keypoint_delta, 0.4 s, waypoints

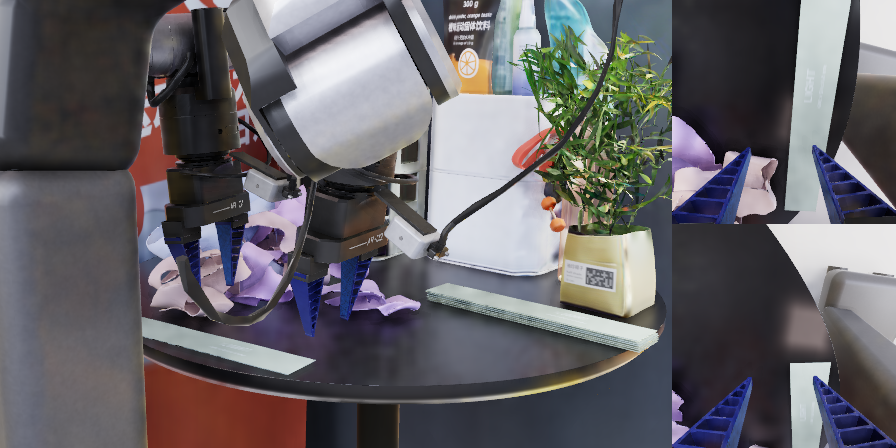R -7 281 855, -6 100 8, -58 3 -81, 61. L -143 269 952, 11 99 -5, -48 1 -88, 62. Camera 329, 0 20 98, 100 0 0

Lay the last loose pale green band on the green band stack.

R456508493492502504490498494 L479519480484501499483504510
